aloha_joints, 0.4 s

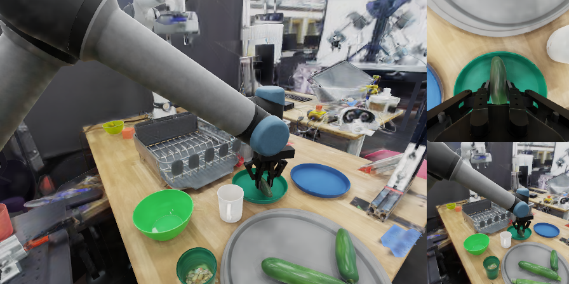R joints -198 -44 81 -126 -90 100, 725 -96 40, -1 0 -100, -89 46 1, 26. Camera 296 -450 448, 51 75 -42, 81 -58 -5
[-3.457, -0.764, 1.405, -2.207, -1.572, 1.739, 0.31]

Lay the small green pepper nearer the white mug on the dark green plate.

[-3.441, -0.761, 1.399, -2.208, -1.572, 1.755, 0.31]
